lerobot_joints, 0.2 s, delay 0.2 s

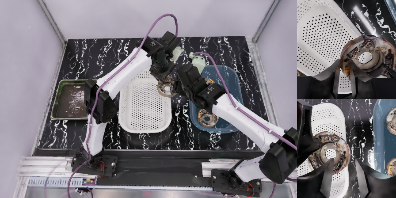R joints 46 85 73 -29 22 39, 316 -38 222, 76 23 -61, 8 -96 -27, 41. L joints -37 118 121 -73 -1 -4, 351 44 199, 29 -19 -94, -54 -84 1, 18. Camera -161 -2 973, 47 10 -88, 13 -99 -4
{"right_j1.pos": 45.8, "right_j2.pos": 85.2, "right_j3.pos": 72.5, "right_j4.pos": -28.9, "right_j5.pos": 22.2, "right_j6.pos": 38.8, "right_grip.pos": 48, "left_j1.pos": -37.0, "left_j2.pos": 118.3, "left_j3.pos": 121.3, "left_j4.pos": -72.9, "left_j5.pos": -1.0, "left_j6.pos": -4.1, "left_grip.pos": 21}

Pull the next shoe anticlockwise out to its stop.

{"right_j1.pos": 45.2, "right_j2.pos": 85.9, "right_j3.pos": 71.2, "right_j4.pos": -26.4, "right_j5.pos": 21.8, "right_j6.pos": 39.9, "right_grip.pos": 48, "left_j1.pos": -37.0, "left_j2.pos": 118.3, "left_j3.pos": 121.2, "left_j4.pos": -72.7, "left_j5.pos": -0.8, "left_j6.pos": -4.1, "left_grip.pos": 0}
